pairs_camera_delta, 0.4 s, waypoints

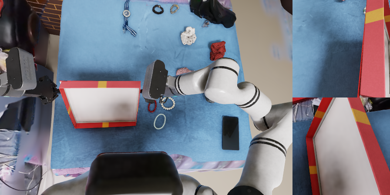R -11 -21 667, -54 7 84, 16 -97 18, 0. L -294 -20 630, 36 7 93, 21 97 -15, 0. Camera 861, 12 -21 -97

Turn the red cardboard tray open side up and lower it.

R: position x=-12 y=-46 z=+35 rotation rx=+2.5 ry=-0.4 rz=+0.3 | L: position x=+2 y=-47 z=+37 rotation rx=+3.4 ry=-0.4 rz=+0.7
